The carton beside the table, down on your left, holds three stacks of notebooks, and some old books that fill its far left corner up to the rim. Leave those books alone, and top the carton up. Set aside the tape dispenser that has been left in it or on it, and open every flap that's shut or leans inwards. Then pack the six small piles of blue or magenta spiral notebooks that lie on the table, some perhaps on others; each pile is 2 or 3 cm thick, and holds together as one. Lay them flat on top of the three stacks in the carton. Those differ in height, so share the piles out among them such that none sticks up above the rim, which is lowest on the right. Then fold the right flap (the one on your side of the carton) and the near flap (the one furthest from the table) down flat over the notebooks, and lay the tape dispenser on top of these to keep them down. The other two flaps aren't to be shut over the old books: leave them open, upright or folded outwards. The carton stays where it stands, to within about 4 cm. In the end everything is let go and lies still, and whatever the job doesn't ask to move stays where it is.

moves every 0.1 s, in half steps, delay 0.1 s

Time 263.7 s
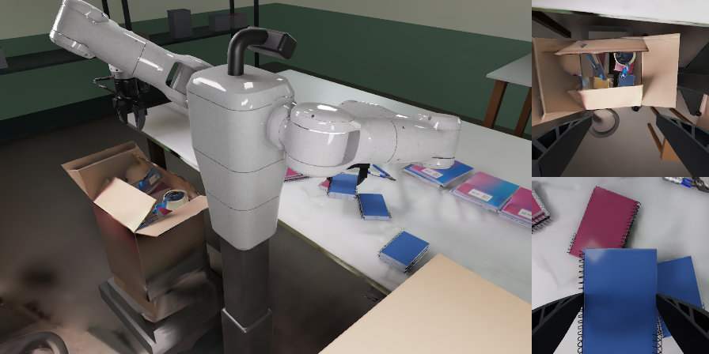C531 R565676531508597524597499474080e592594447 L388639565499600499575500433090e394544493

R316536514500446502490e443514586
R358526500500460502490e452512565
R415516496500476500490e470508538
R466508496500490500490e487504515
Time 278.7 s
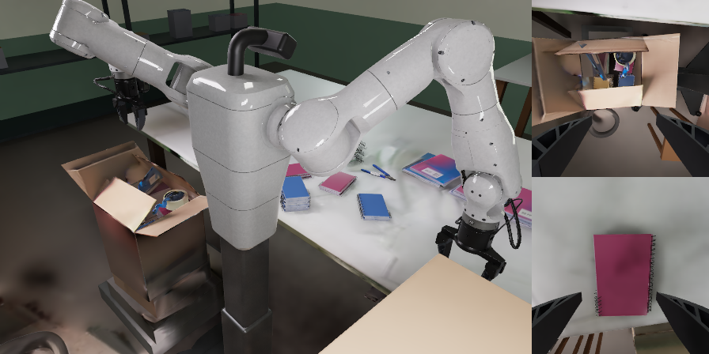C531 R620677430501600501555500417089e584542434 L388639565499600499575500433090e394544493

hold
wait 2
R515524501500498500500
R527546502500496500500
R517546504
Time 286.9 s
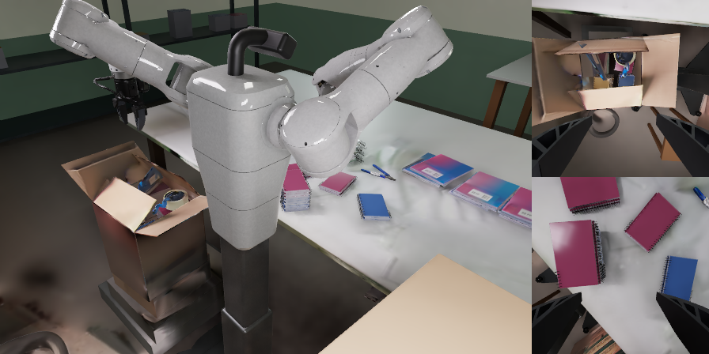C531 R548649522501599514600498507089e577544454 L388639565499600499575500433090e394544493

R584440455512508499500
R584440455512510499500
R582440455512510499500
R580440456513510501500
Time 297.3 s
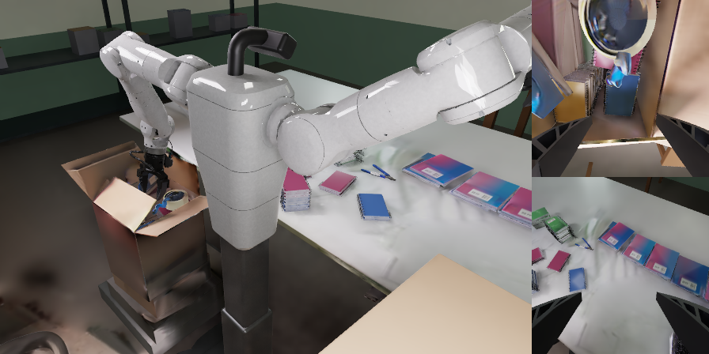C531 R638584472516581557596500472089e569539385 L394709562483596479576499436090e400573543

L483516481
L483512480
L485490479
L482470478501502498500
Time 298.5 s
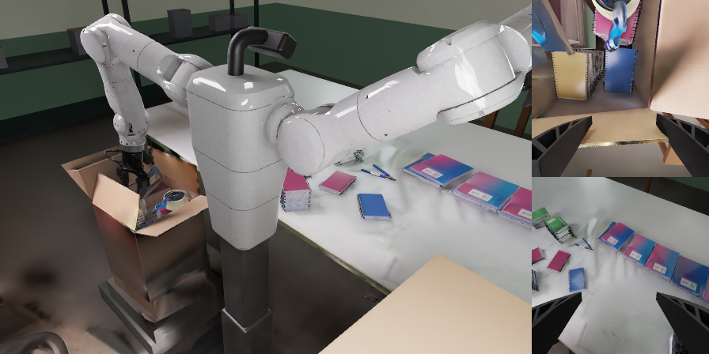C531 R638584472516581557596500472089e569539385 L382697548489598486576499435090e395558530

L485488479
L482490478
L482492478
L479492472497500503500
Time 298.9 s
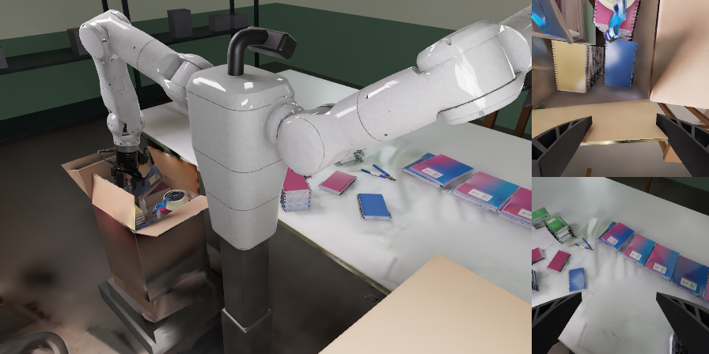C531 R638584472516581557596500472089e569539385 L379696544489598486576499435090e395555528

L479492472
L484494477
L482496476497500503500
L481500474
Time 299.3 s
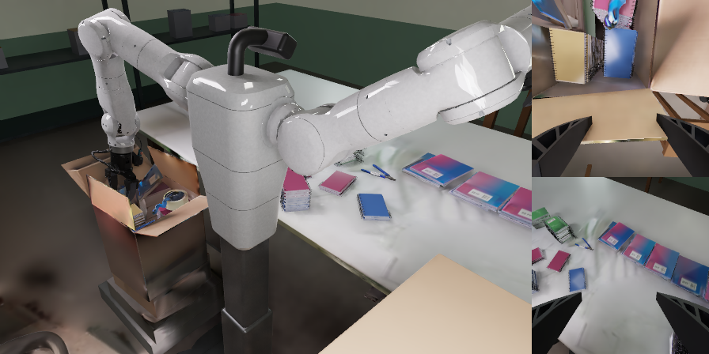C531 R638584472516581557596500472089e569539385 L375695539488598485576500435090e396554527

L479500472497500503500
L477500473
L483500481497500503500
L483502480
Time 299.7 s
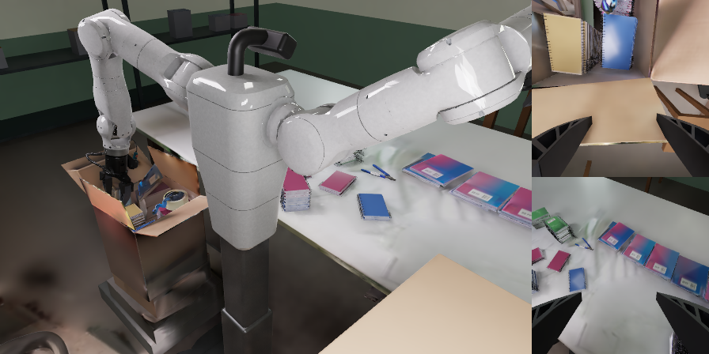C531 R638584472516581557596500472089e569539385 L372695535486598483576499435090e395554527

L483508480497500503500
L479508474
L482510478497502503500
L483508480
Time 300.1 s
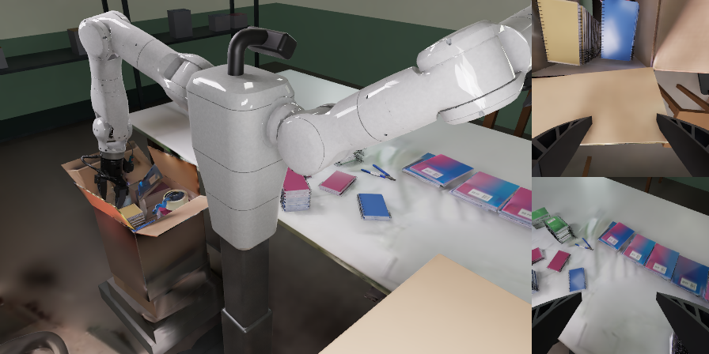C531 R638584472516581557596500472089e569539385 L368696530484597481576500436090e396554528

L505472505
L521436526
L528428540505500497500
L528438540509500494500
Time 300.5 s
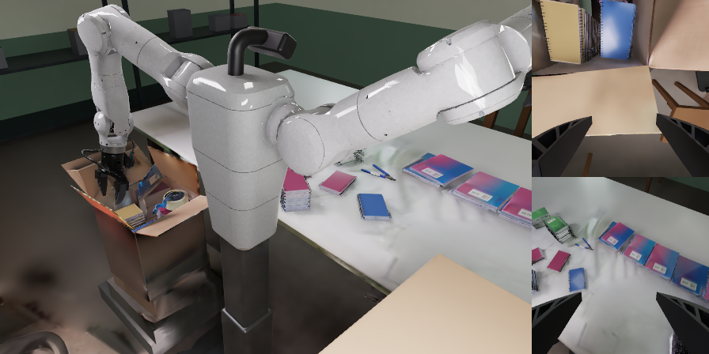C531 R638584472516581557596500472089e569539385 L370689532485597480576499435090e397550525

L536444547516502488500
L545444557522502482500
L525464535514500490500
L504486509
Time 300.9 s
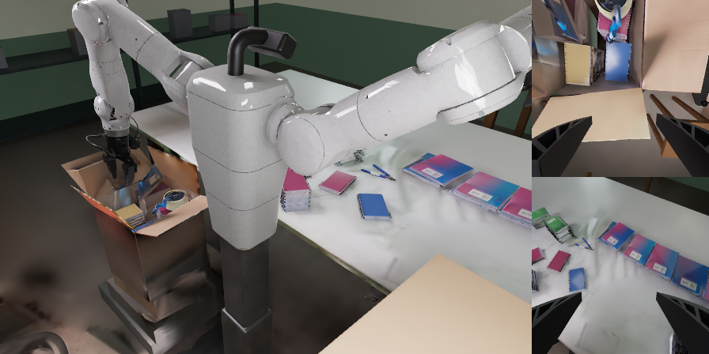C531 R638584472516581557596500472089e569539385 L378679542493599491576499434090e399541518

hold
hold
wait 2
L505516511503500497500e493514506
L523562536508498490500e475554525
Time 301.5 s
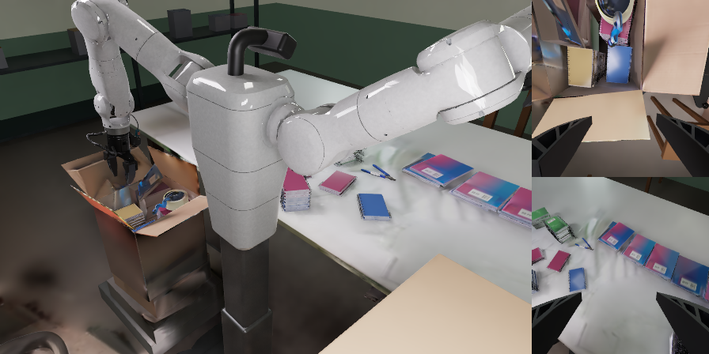C531 R638584472516581557596500472089e569539385 L378678543494600493576500434090e398542518

L550614570512496483500e462600548
L581642604518500479500e470630571
L599636628520506481500e489630581
L598606624519508485500e508608576
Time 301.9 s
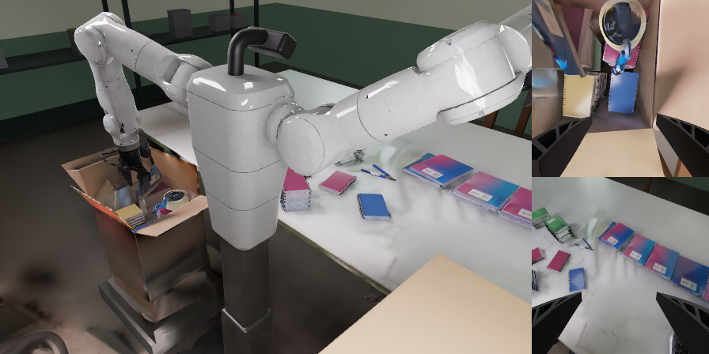C531 R638584472516581557596500472089e569539385 L388700558504600503577499436090e394558526

L574564593514506490500e515568554
L537526542505504497500e510530524
L509506512
hold
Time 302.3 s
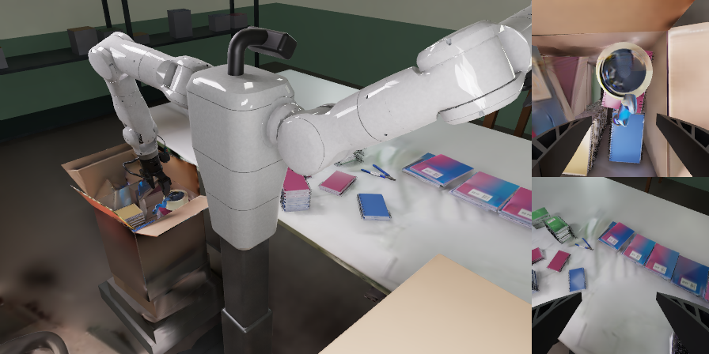C531 R638584472516581557596500472089e569539385 L399711573509599510574500433090e395571536

hold
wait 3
L502512501500498500482
L503524505500496500482
L505526505500498498490
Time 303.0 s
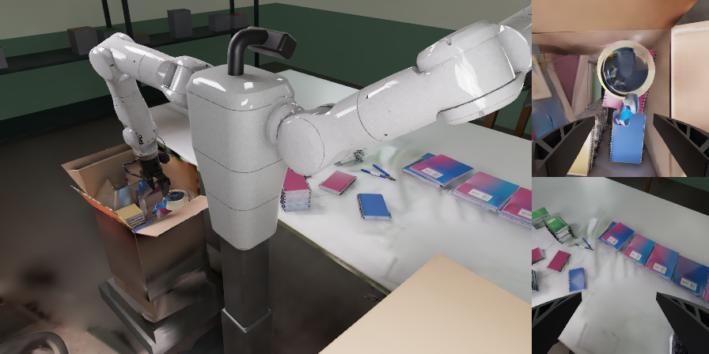C531 R638584472516581557596500472089e569539385 L399712573509599511575500434082e395572536

L505526503
L502528500
L502524500
L502524500
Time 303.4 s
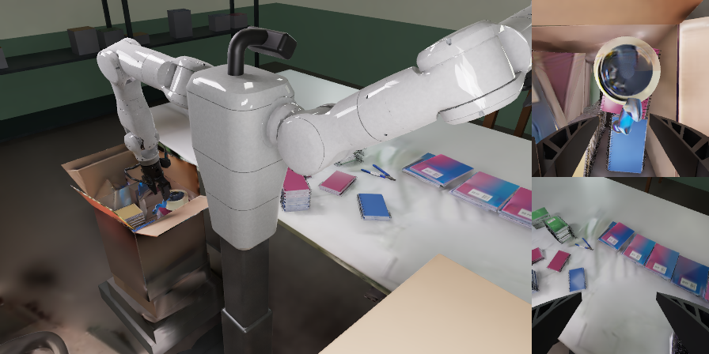C531 R638584472516581557596500472089e569539385 L399718574509599510576500434073e399576541

L500528502
L502524500
L502524500
L502526500
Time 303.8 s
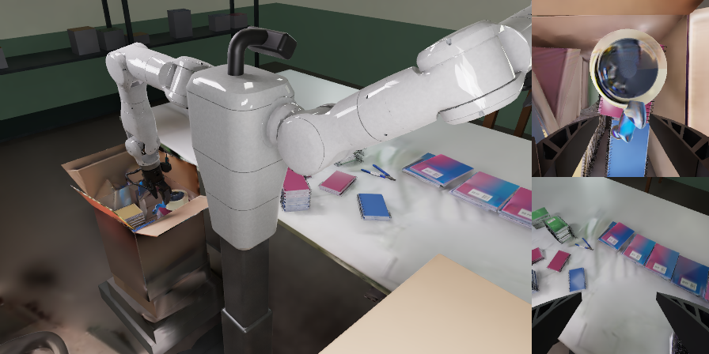C531 R638584472516581557596500472089e569539385 L399722574510599511576500435073e402580546

L500518498
L499508496499500502460
L498502499500500500460
L501500498500500500460
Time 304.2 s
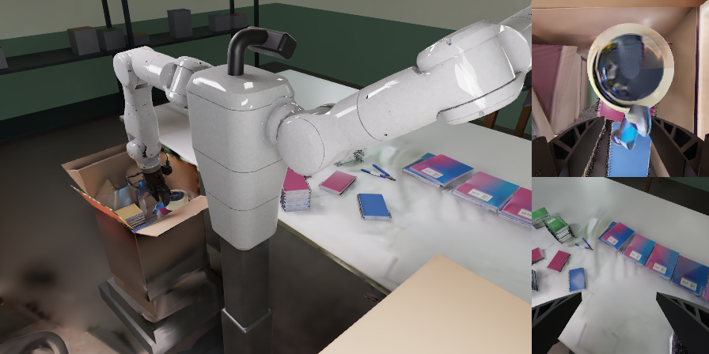C531 R638584472516581557596500472089e569539385 L399725574509599511575500434053e405583549

L500500498500500500460
L500500498500500500460
L500500498500500500460
L497480497
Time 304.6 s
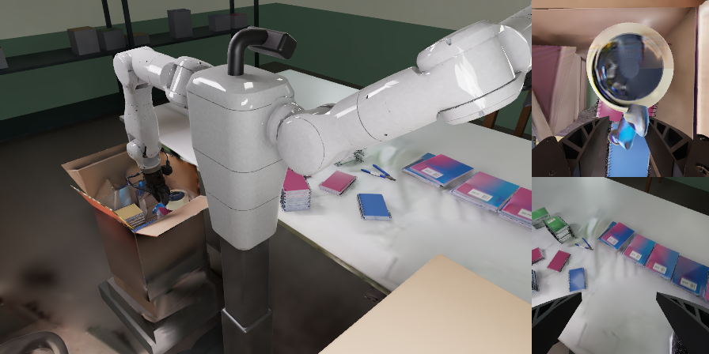C531 R638584472516581557596500472089e569539385 L400725574509599511575500434047e405583549

L495462495
L495438505
L498424509
L498412509
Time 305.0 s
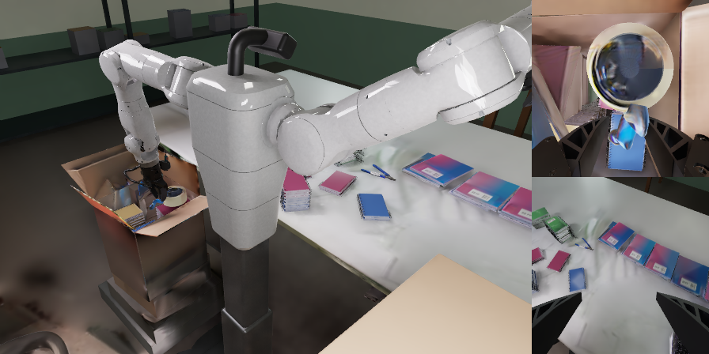C531 R638584472516581557596500472089e569539385 L399717572508599509575500433047e398576540

L497408505
L497402505
L497398505
L495396505
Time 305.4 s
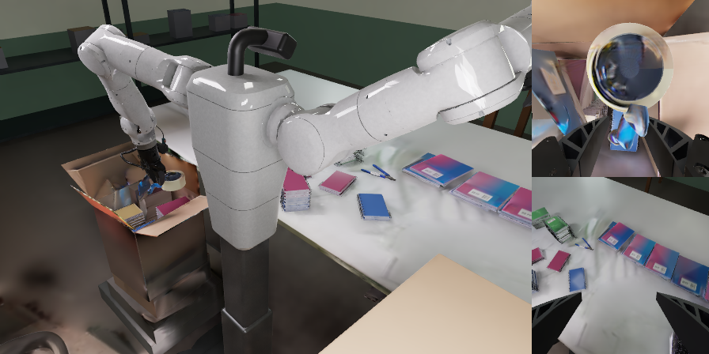C531 R638584472516581557596500472089e569539385 L399699573509599510575499434047e392564526

L495396503
L495394503
L495394503
L493396506
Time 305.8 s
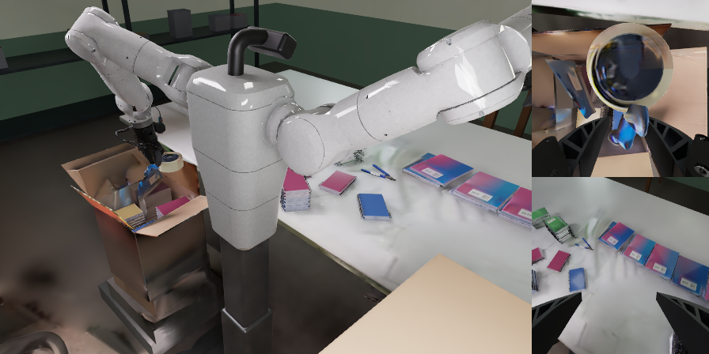C531 R638584472516581557596500472089e569539385 L399678573510599510575499434047e392552515

L493398506
L495438503
L495478503
hold
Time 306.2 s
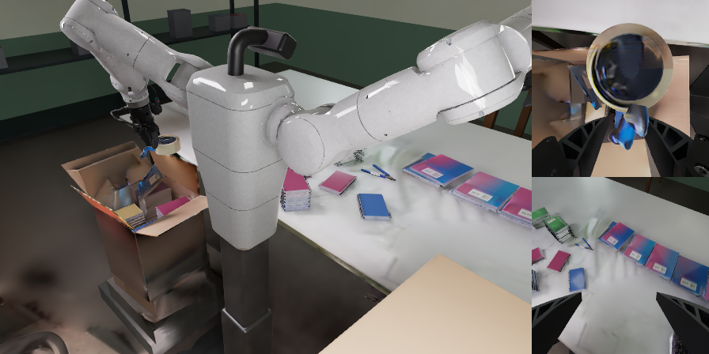C531 R638584472516581557596500472089e569539385 L398663573509599511576500435047e395544507

hold
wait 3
L509502504500504500490e499504504
L534512512497518497490e495514520
L573524521494538493490e489532540
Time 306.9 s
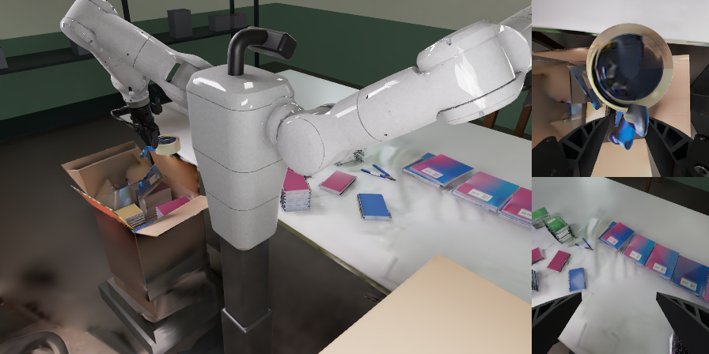C531 R638584472516581557596500472089e569539385 L398663573509599511575500434047e395544507

L607534532496554491490e487548557
L630536536495566489490e490560570
L647534536496574491490e497568581
L654530539500578492490e507572587
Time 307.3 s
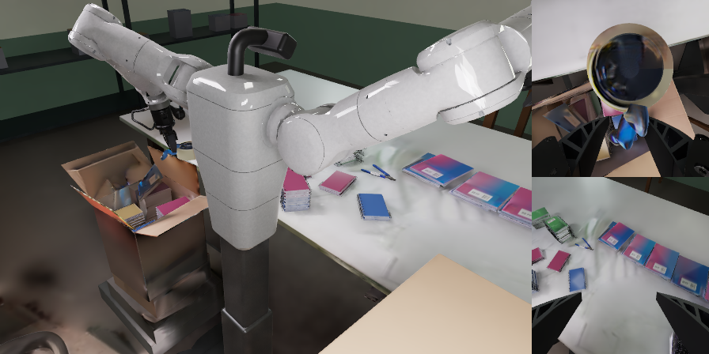C531 R638584472516581557596500472089e569539385 L419669579515599500540494409047e393554520

L653522537502578493490e517572586
L642512535505572497490e524566581
L632502536508564498490e530560573
L613496532510552500490e531550560
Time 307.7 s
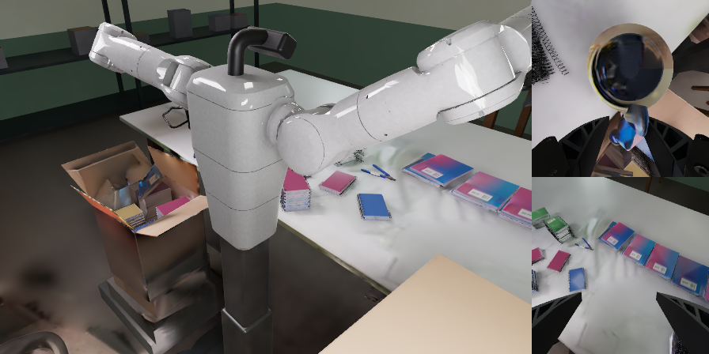C531 R638584472516581557596500472089e569539385 L447673586514599493488495401047e396566535

L587494526508538500490e527536545
L555494515506524499490e519522528
L526498506501510498490e509510512
L508498500
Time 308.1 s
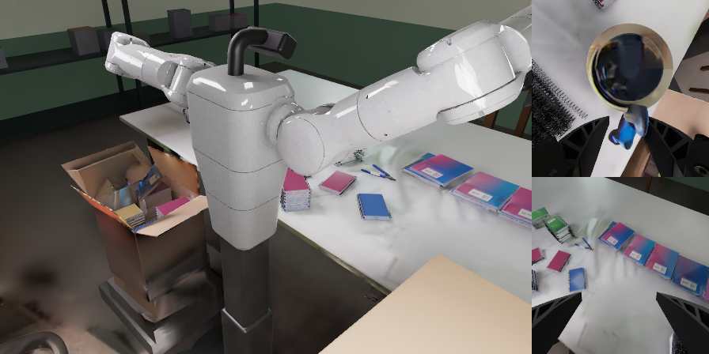C531 R638584472516581557596500472089e569539385 L460673590513599495465500406047e401573544

L504498501
L504498501
L504500501
L504500501
hold
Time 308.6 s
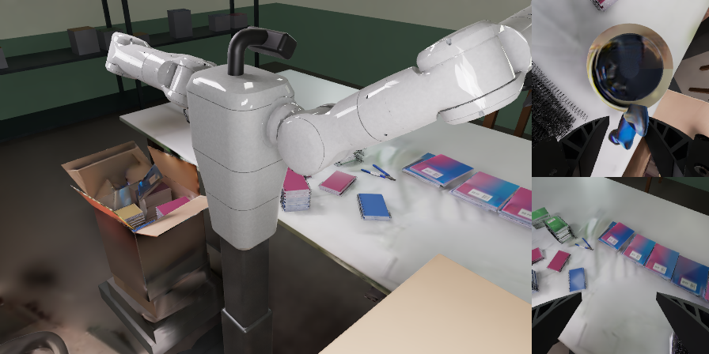C531 R638584472516581557596500472089e569539385 L461673590513599495464499407047e401573544

hold
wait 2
L500512500
L500524500
L499532496
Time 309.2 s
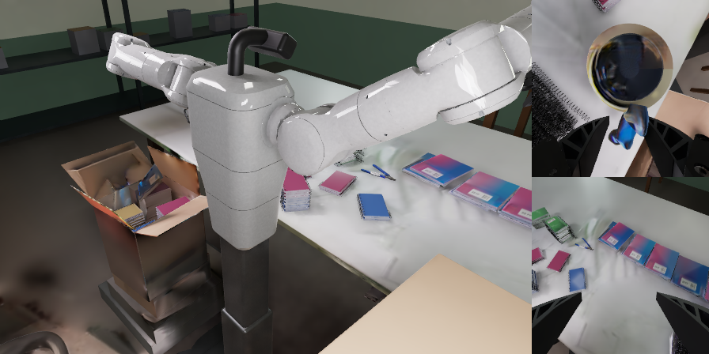C531 R638584472516581557596500472089e569539385 L462674591514599495464500407047e401574544

L497522497
L497522497
L498528499
L497532495
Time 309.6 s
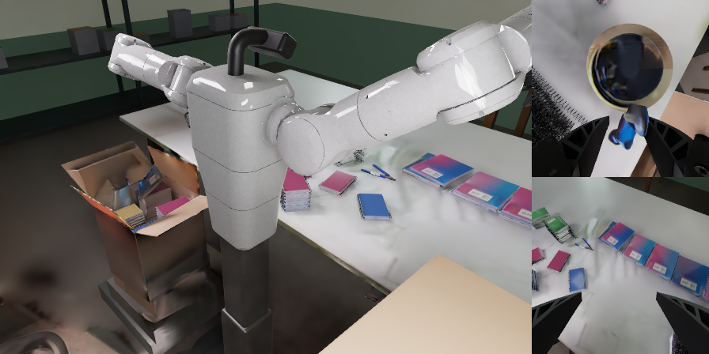C531 R638584472516581557596500472089e569539385 L462678591514599495464500407047e402575546

L497522497
L497520497
L500522498
L497518497
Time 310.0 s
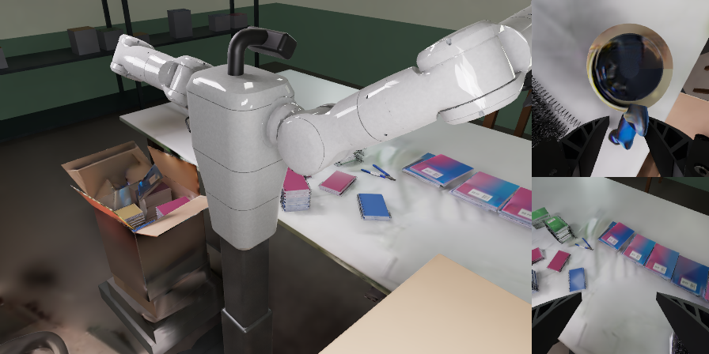C531 R638584472516581557596500472089e569539385 L462683591514599495464500407047e403576547

L497512497
L497508497500500502540
L497504497500500502540
L497502497500500500537
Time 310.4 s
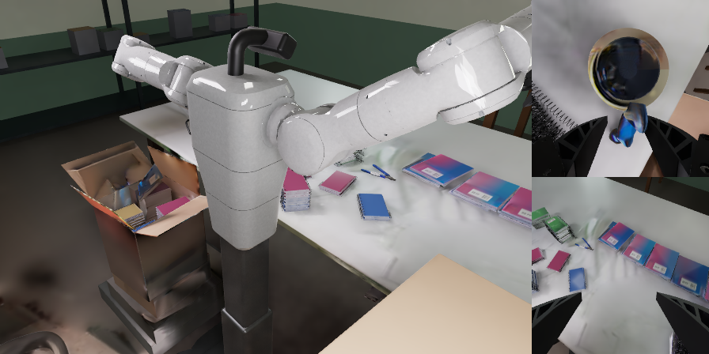C531 R638584472516581557596500472089e569539385 L462684591513599495465500406061e404577548

L497504497500500500517
L497504497
L497502497
hold
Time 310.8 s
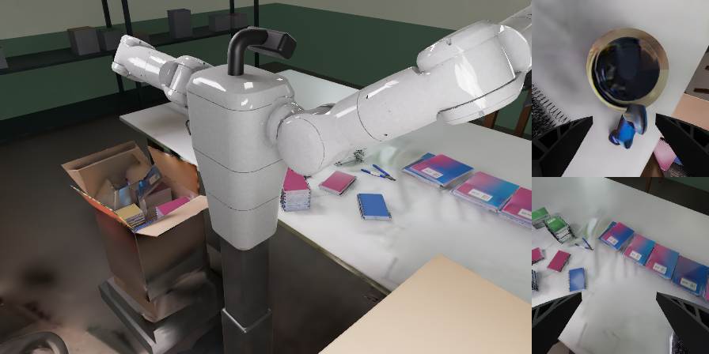C531 R638584472516581557596500472089e569539385 L462685590513599495464500407088e404576548

hold
L498466500
L498430500
L511418503502504500500
L520426497502508500500
L539438484503518497500
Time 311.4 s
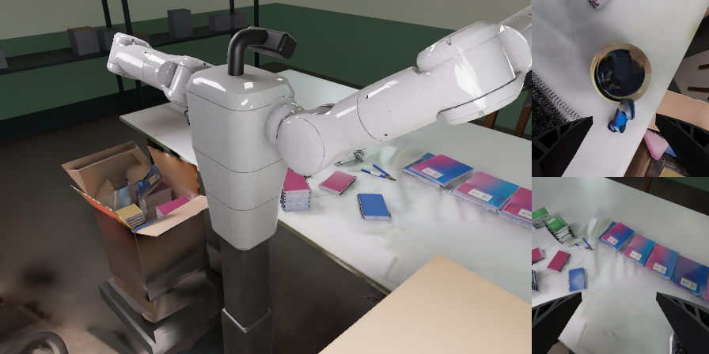C531 R638584472516581557596500472089e569539385 L461675589512599494464498407088e401574545

L552448475503524497500
L537470483501516498500
L518488498
L504498501
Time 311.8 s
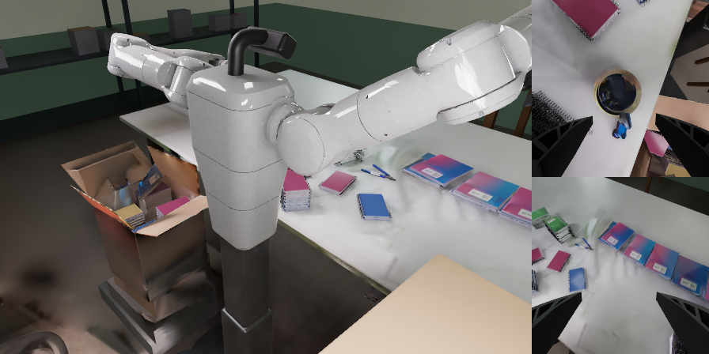C531 R638584472516581557596500472089e569539385 L469665585512599493453500412088e401574544

L503498503
L502498501
L503498503
L502498501
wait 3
L515502494498502499500e506506507
L551510473495514495500e518520522
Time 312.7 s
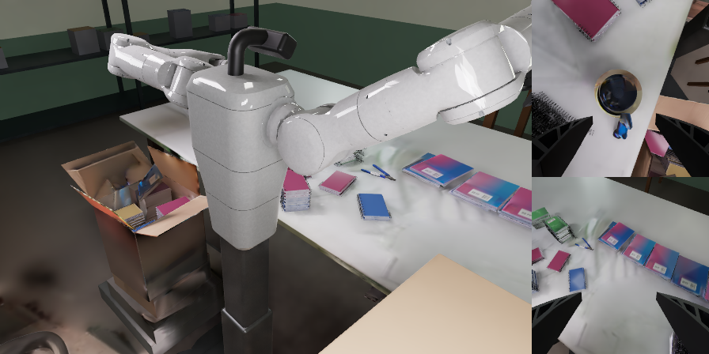C531 R638584472516581557596500472089e569539385 L469665585513599493452500412088e402574545

L598518445490528492500e537534542
L636518415489542488500e560544560
L655510394489552488500e581544569
L655498378492560492500e602536572
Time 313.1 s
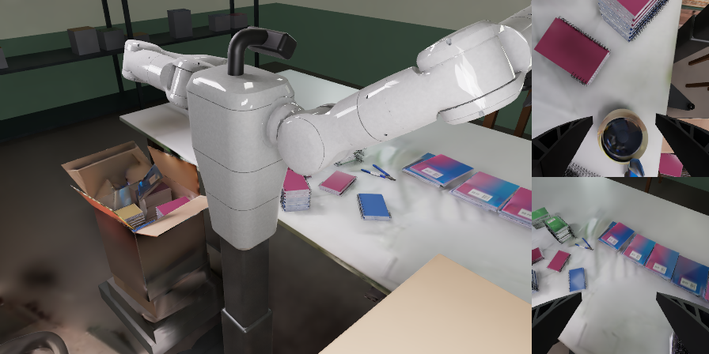C531 R638584472516581557596500472089e569539385 L490668573516597484434498425088e411580554

L644488374498566492500e617520568
L621480380503566495500e623502558
L591478393508562500500e621488547
L564482415511554502500e607480532
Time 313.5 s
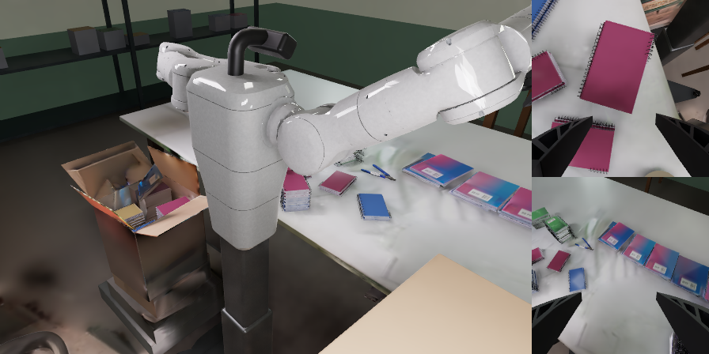C531 R638584472516581557596500472089e569539385 L516666548510597477408500460088e432584566

L540486437511540503500e583478519
L520492464509524502500e552484510
L507496486504510501500e521492503
hold
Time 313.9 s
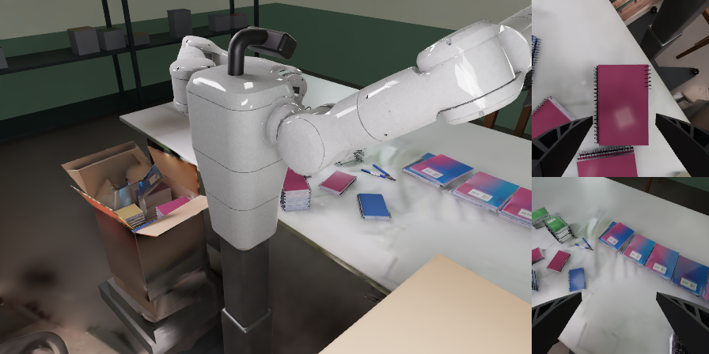C531 R638584472516581557596500472089e569539385 L523664538503598481401500484088e447581570

hold
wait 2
L499512494
L502524489
L501530485
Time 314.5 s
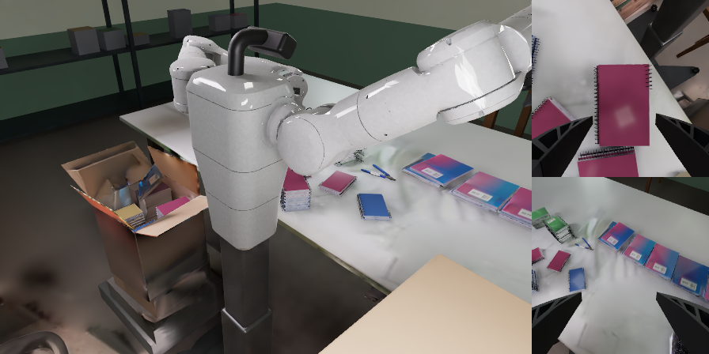C531 R638584472516581557596500472089e569539385 L524665537503598482401500484088e447581570

L499530488
L500528492
L499528494
L499528494
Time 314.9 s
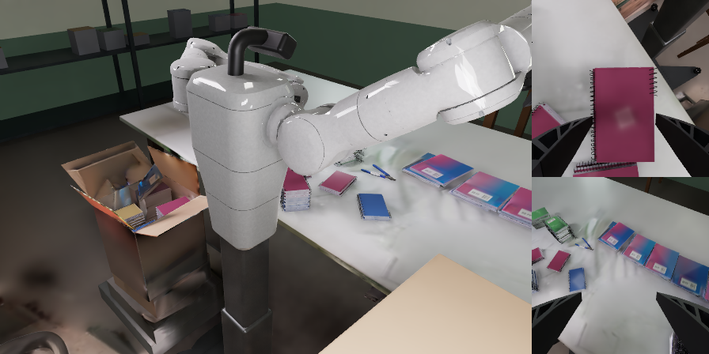C531 R638584472516581557596500472089e569539385 L524670535503598482401500484088e449583570

L499530494
L499524496
L497518497
L500510498498500500460
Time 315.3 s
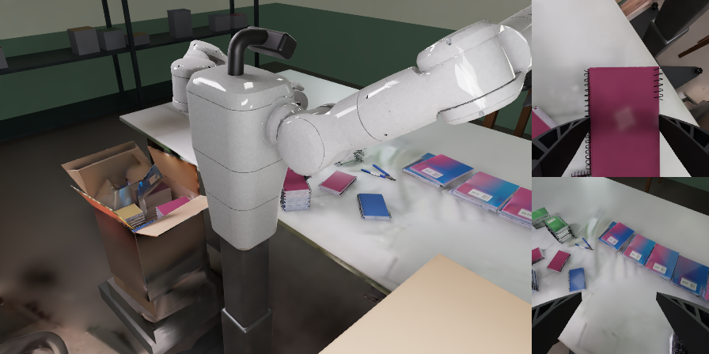C531 R638584472516581557596500472089e569539385 L524675534503598482401500484088e451585570

L500504500498500500460
L498502500500500500460
L498502500500500500460
L498502500500500500460
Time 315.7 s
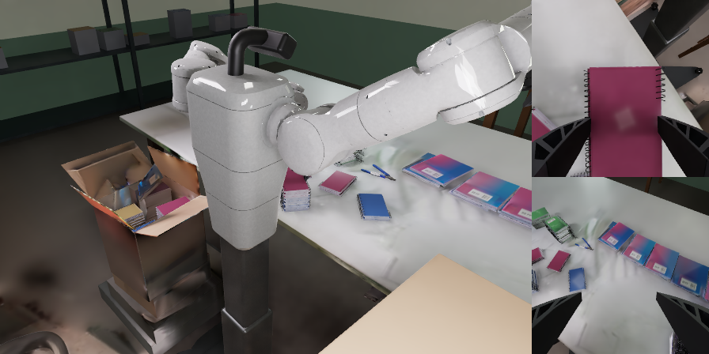C531 R638584472516581557596500472089e569539385 L524675534503598481401500484082e451585570

L499468502500498500490
L498434507
L494418534501486496490
L486420561501474496490
